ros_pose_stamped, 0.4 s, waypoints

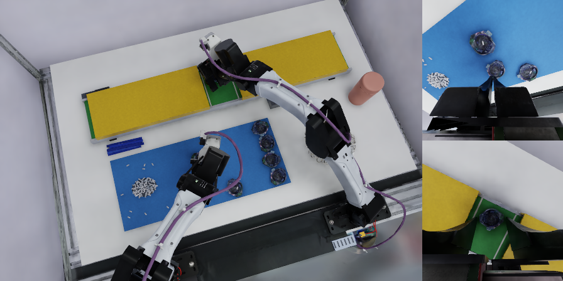R 560 -10 51, 64 32 -70, 44 -90 0, 73. L 222 121 48, 40 -14 -91, -37 -93 -2, 2. Camera 44 151 1052, 28 -8 -96, -27 -96 0
right_pose: {position: {x: 0.5604, y: -0.0099, z: 0.0506}, orientation: {x: -0.898, y: -0.210, z: -0.377, w: 0.089}}
right_gripper: {position: 0.0728}
left_pose: {position: {x: 0.2220, y: 0.1209, z: 0.0480}, orientation: {x: 0.958, y: -0.186, z: 0.216, w: 0.029}}
left_gripper: {position: 0.0023}

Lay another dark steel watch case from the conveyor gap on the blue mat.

right_pose: {position: {x: 0.5595, y: -0.0107, z: 0.0498}, orientation: {x: -0.897, y: -0.211, z: -0.378, w: 0.094}}
right_gripper: {position: 0.0735}
left_pose: {position: {x: 0.2210, y: 0.1137, z: 0.0490}, orientation: {x: 0.957, y: -0.172, z: 0.230, w: 0.038}}
left_gripper: {position: 0.0000}
